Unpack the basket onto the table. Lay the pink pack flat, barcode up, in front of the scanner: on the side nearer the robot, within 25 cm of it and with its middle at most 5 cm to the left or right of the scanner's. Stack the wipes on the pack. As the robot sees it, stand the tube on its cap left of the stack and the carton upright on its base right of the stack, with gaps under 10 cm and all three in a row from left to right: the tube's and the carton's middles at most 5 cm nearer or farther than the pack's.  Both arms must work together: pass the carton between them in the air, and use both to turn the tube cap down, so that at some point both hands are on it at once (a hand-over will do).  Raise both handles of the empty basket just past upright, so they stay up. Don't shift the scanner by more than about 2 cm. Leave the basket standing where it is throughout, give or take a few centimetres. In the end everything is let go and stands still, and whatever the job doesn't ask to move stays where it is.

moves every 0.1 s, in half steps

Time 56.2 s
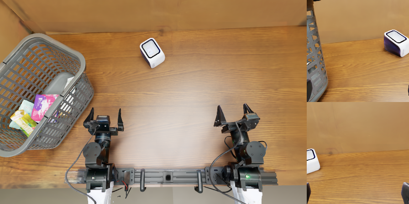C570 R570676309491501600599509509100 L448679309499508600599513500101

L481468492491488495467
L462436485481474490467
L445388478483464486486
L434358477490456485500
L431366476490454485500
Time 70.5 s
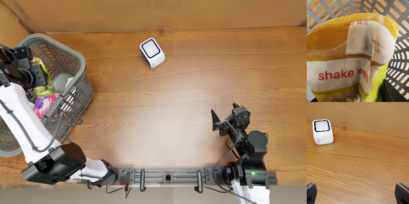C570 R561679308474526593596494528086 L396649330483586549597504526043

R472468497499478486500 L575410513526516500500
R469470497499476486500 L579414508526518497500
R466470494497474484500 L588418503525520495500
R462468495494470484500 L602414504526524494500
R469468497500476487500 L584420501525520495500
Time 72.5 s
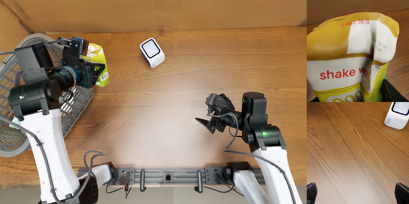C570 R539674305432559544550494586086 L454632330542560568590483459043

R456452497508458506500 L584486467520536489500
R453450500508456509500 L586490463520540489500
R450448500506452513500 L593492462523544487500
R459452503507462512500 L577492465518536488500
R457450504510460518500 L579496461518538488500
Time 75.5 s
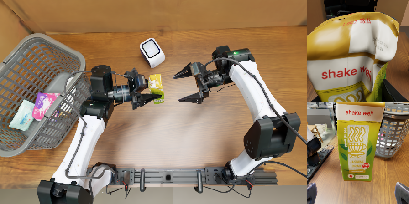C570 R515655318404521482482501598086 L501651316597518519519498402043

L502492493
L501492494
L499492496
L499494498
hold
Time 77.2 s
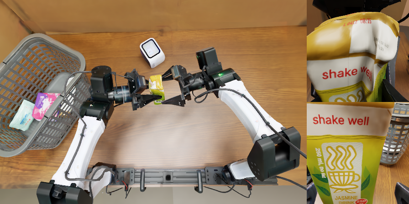C570 R500657316404520481482503598086 L502650315597518518519498402043

R485508479489502493500
R486508480493502495500
R485506481495502497500
R488506482495504497500
R493504482493504495495
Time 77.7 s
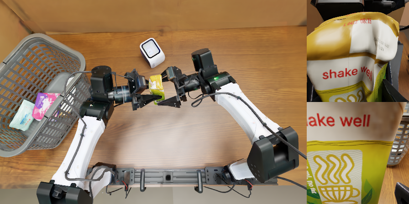C570 R497658316404520481482505598085 L502650315597518518519498402043

R499502483493502495495
R500500484496502498492
R500500484499502498492
R500500484499502498492
R500500487499500498492
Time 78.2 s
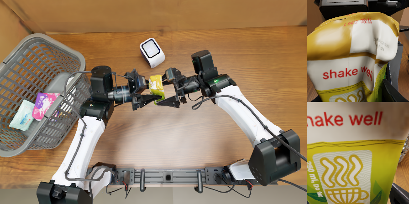C570 R497658314404520482483507598071 L502650315597518518519498402043

R501500494499500498492
R500502497499500498492
R502502499500500500492
R502502499500500500492
R502502499500500500492
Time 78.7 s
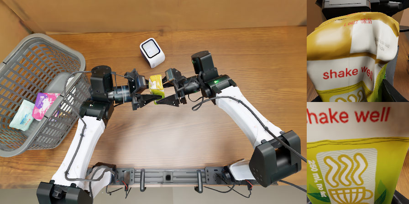C570 R497658314404521482483507598056 L502650315597518518519498402043

R500500500500500500492
R502498499500500500492
R500498497500500500492
R500498500500500500492
R500500500500500500492
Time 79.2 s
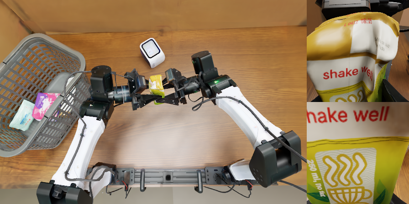C570 R497658314404521482483507598047 L502650315597518518518498402043

R500500500500500500492
R500498500500500500492
R500498500500500500495
R500500500500500500506
hold
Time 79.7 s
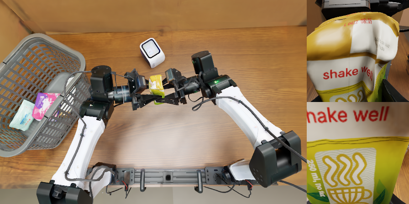C570 R497658314404521482483507598046 L502650315597518518518498402042

hold
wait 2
L500500500500500500538
L500500500500500500538
L500500500500500500518
hold
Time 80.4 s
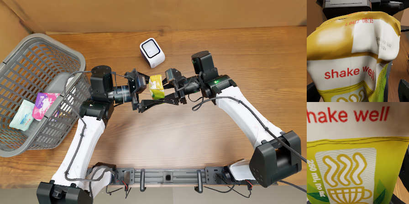C570 R497658314404521482483507598046 L502650315597518518519498402079

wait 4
L476498496
L452496493
L435484487
L431470482512506495500
R510520518500508500500 L446466503516500500500
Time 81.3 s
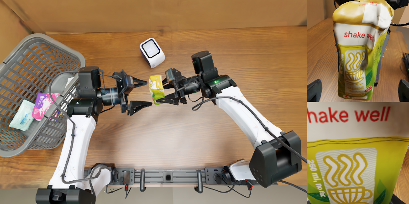C570 R497658314404521482483506598046 L491650313596522520522490403079

R522542536502516499500 L460470530515492506500
R531560550499522498500 L466482544503484510500
R538568559496528495500 L463492549492478512500
R539574563493530495500 L460498552486472514500
R538582565489530493500 L458500553483470514500
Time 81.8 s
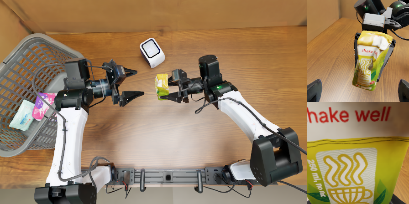C570 R501666321402520495495499600046 L484644321591527530533496406079

R539590566486532493500 L455502550479468515500
R542594567486534493500 L453502549476468512500
R543590565488534495500 L453502549476466512500
R543590565486534496500 L450502546478466511500
R545592564486534496500 L446504542478464511500
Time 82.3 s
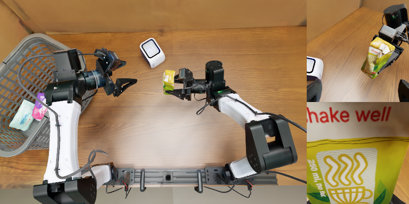C570 R508679332403520513513498599046 L476642330581539544551491414079

R545594561486536496500 L444504539478464511500
R545594561486536496500 L437506537478464511500
R548596561487538497500 L431506536478464511500
R548594561487538497500 L430506535479464509500
R550596557487538497500 L422506531481464508500
